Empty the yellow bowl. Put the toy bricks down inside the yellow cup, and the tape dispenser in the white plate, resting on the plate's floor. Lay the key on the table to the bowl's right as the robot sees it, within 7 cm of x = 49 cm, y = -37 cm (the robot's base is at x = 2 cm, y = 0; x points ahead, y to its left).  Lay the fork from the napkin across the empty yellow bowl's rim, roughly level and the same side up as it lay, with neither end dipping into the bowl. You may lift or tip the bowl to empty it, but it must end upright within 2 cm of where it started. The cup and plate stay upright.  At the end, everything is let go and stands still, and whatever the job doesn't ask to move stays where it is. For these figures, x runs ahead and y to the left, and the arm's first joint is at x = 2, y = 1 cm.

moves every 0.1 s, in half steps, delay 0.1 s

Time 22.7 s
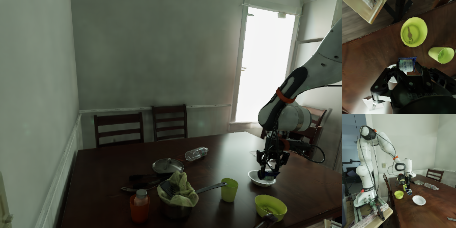C513 R619612451499600499400499495057e624470363

R546540651490500497490
R538546621490500497490
R529548596492500499490
R517536558492498499490
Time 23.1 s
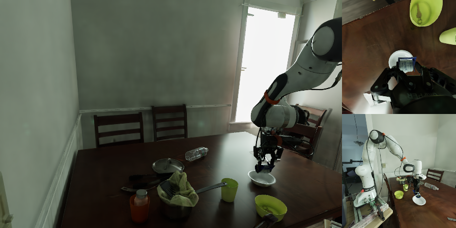C513 R625617471500600498400500496057e620477379

R509520529492498501490
R503504510492500501490
R500494502494500503490
R498490500496500503490
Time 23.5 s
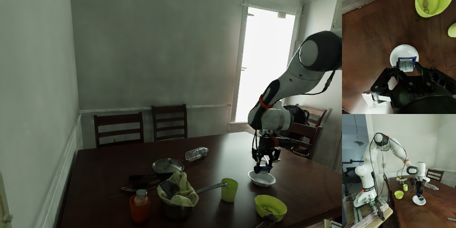C513 R627621477502600497400502495057e618483386

R500492498496500503490
R500494496
R500496496
R500498498
